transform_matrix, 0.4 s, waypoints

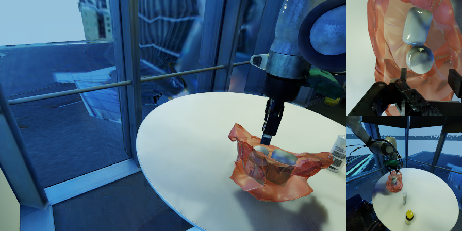R 551 100 149, -1 0 -100, -57 82 0, 62. Camera 299 555 448, 74 -47 -48, -52 -85 4
matrix: -0.821 -0.571 -0.006 0.551 -0.571 0.821 0.000 0.100 0.005 0.003 -1.000 0.149; gripper: 0.062

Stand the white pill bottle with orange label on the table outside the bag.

matrix: -0.815 -0.579 -0.002 0.551 -0.579 0.815 -0.004 0.097 0.004 -0.002 -1.000 0.093; gripper: 0.061
